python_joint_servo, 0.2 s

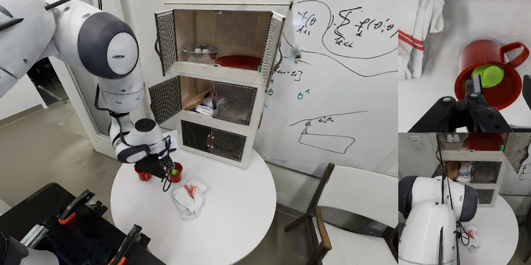R joints -3 61 14 -120 33 198 -34, 524 61 146, 24 3 -97, -8 100 1, 42. Camera 117 -355 821, 68 38 -62, 49 -87 0
arm.servo_j([-0.045, 1.062, 0.239, -2.101, 0.570, 3.462, -0.599])
arm.gripper.move(0.042)

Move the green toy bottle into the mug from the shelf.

arm.servo_j([-0.028, 1.147, 0.222, -2.011, 0.561, 3.466, -0.609])
